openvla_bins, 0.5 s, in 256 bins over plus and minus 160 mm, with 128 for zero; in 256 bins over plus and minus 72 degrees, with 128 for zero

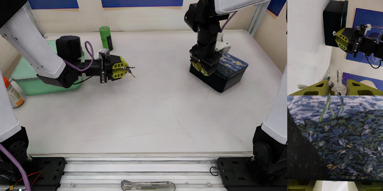R 221 -92 632, 19 57 80, 58 59 -56, 23. L -64 -99 601, 97 -6 25, 11 -78 -61, 16. Camera 477, -3 -67 -74

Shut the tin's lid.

128 131 130 130 130 126 0 128 128 128 128 128 128 0
